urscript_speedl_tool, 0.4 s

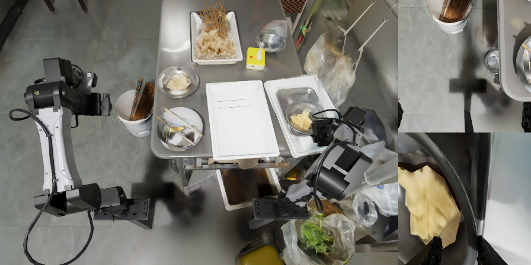R 479 872 464, -7 85 52, 11 52 -84, 30. L -339 645 435, 2 88 47, 100 -2 0, 94. Camera 952, 0 88 47, 100 0 0

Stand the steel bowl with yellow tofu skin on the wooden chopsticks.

speedl(in_tool([0.000, 0.002, 0.000, -0.01, 0.00, 0.00]), a=5) # right
rq_move(171) # right
speedl(in_tool([0.000, 0.000, 0.000, 0.00, 0.00, 0.00]), a=5) # left
rq_move(0) # left
